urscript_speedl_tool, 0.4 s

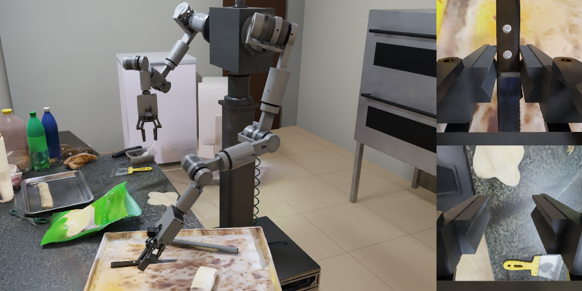R -319 619 1795, 4 99 -13, -96 0 -27, 40. L -243 800 1098, -57 81 -12, -22 -1 98, 19. Base. Camera 890, 0 34 94, 100 0 0

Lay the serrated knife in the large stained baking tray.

speedl(in_tool([0.000, 0.000, 0.000, 0.00, 0.00, 0.00]), a=5) # right
rq_move(113) # right
speedl(in_tool([-0.017, -0.029, -0.005, 0.04, -0.01, -0.02]), a=5) # left
rq_move(255) # left
set_base([0.000, 0.000, 0.003])
